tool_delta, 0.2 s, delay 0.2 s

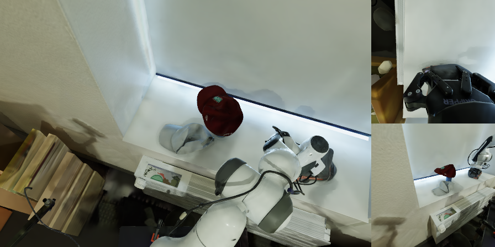R 515 1234 410, 5 99 9, 13 -10 99, 71. Camera 1278, 1 89 46, 100 -1 0

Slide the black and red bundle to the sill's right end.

R497503509499504499499
